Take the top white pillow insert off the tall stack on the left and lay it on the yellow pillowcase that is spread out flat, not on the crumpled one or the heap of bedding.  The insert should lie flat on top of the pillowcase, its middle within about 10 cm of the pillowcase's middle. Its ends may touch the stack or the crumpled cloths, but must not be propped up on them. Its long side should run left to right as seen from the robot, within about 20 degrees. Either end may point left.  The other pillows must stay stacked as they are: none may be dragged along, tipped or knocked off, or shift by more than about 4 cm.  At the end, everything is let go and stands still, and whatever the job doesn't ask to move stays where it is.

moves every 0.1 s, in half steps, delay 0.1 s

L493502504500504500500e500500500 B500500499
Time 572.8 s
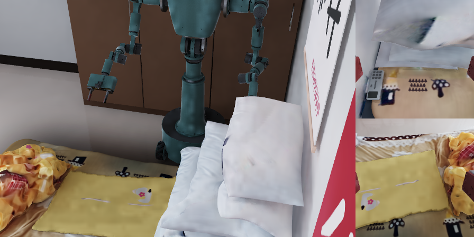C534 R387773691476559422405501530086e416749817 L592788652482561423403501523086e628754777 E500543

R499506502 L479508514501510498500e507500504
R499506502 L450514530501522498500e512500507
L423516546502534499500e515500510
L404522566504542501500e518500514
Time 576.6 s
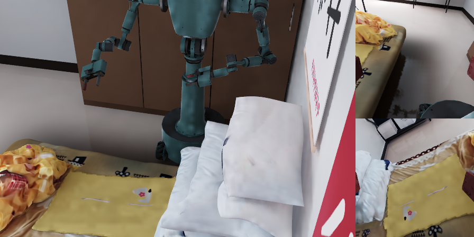C534 R379755702497543410416548526086e396746837 L513777759406531512510493599086e643753790 E500543

R479458529489496466500
R481460528489496466500e441462543
R479460529491496467500e439456543
R479460529493494467500
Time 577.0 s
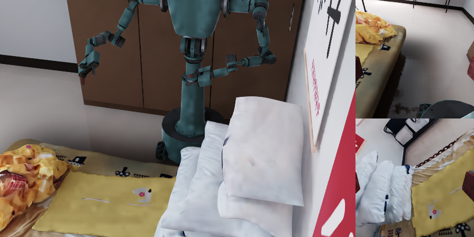C534 R376746708510534406430569518086e386740845 L513777759406531512510493599086e643753790 E500543

R481460528494494464500
R481460528494494464500
R480460526495494466500
R482460526497492466500e490494503
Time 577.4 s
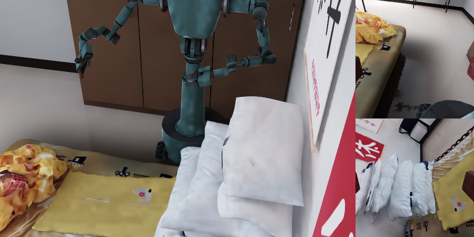C534 R372738714522526406450586511086e380735850 L513777759406531512510493599086e643753790 E500543

R482460526499492465500
R482460526499492465500
R482462526499490465500
R482462526501488466500e503508474
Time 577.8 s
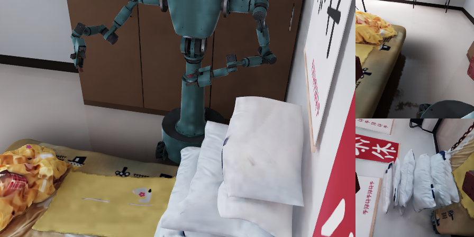C534 R369730720534517408473596508086e378734849 L513777759406531512510493599086e643753790 E500543

R485466521501490473500e505510472
R490474515500494477500
R494486510501496487500
hold
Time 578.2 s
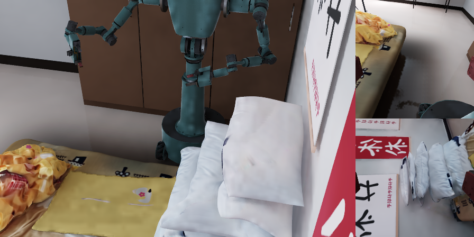C534 R366724724542511410491599508086e378734846 L513777759406531512510493599086e643753790 E500543

hold
hold
B503501506
B507501511
B510501516
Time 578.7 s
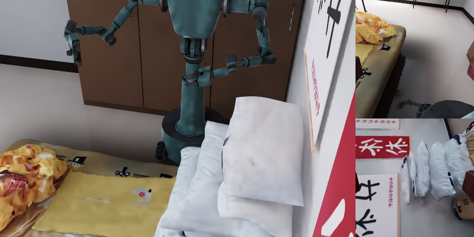C534 R366723724543511410492599508086e377734844 L513777759406531512510493599086e643753790 E500543

B512502518
B513502520
B513502520
B513502520
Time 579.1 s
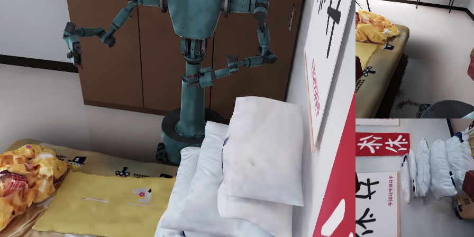C534 R369723715546511412492599508086e376734837 L515777756405531508507493600086e644753791 E500543

B513502520
B513502520
B513502521
B513502520
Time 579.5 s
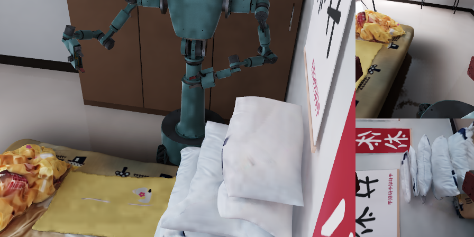C534 R373723705550511414491599507086e375734827 L517777752405531505503493600086e645753793 E500543

B513502520
B513503520
B513503520
B513502520
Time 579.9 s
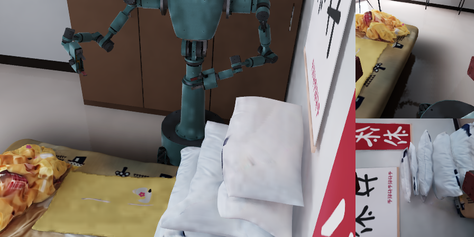C534 R378723696553511416491599507086e375734817 L520777748405531501499493600086e645753794 E500543

B513502521
B513502521
B513502520
B513502520
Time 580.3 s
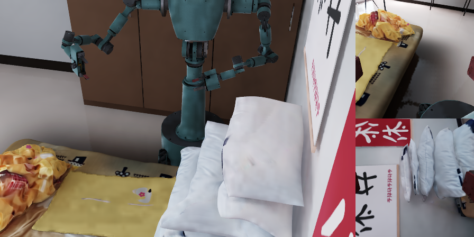C534 R383723686556511418491599507086e375734808 L523777744405531497494493600086e646753795 E500543

B512502520
B512502520
B512502520
B513502520
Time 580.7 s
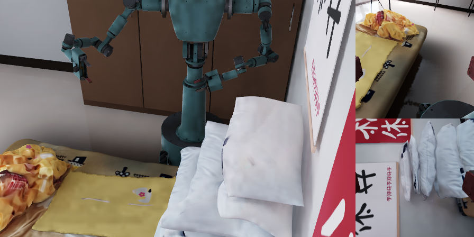C534 R388723677560511421490599506086e376734798 L526777741405531493490493599086e647753797 E500543

B513502520
B513502520
B513502521
B513502521
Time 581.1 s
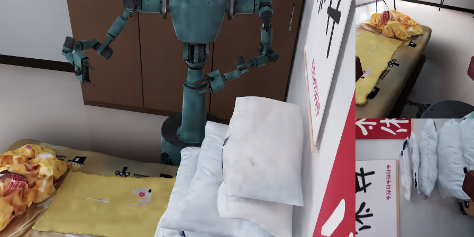C534 R394723668563511423490599506086e377734789 L529777737406531489486493599086e648753798 E500543

B513502520
B513502520
B513502520
B513502520
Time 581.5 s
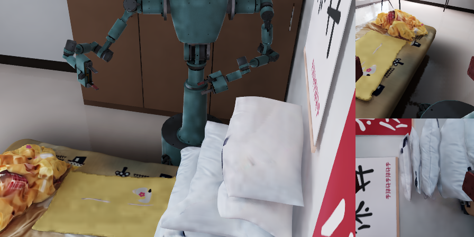C534 R400723659566511426490599506086e378734779 L532777734406531485482493598086e648753799 E500543

B513502520
B513502520
B513502520
B513502520
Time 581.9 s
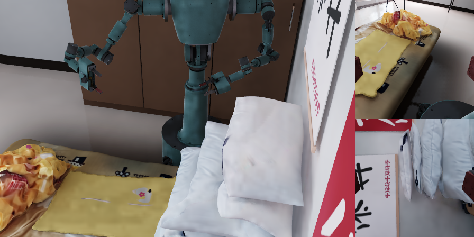C534 R406723651569511428490599505086e379734769 L535777731407531482478493597086e649753801 E500543

B513502521
B513502521
B513502520
B513502520
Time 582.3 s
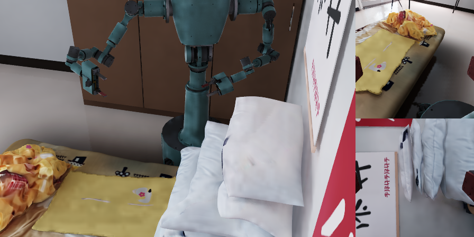C534 R413723642572511431489599505086e381734760 L539777728408531478474493596086e649753802 E500543

B513502520
B513502520
B513502520
B513502520
